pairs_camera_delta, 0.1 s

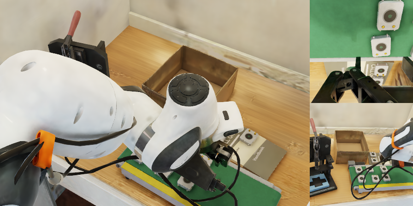R 123 128 938, 19 44 87, -82 -41 39, 67. Camera 899, 0 -67 -74

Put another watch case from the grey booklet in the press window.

position x=+76 y=-34 z=+63 rotation rx=-0.3 ry=+1.2 rz=+2.9 grip=+1
